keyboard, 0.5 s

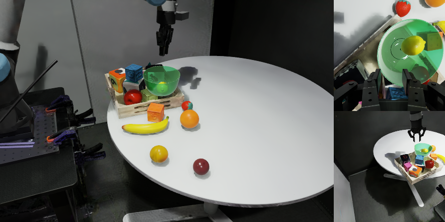R -12 483 1100, -7 98 -19, -35 -20 -91, 32. Camera 699, 0 58 81, 100 0 0

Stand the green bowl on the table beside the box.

> d1 f1 w1 x1
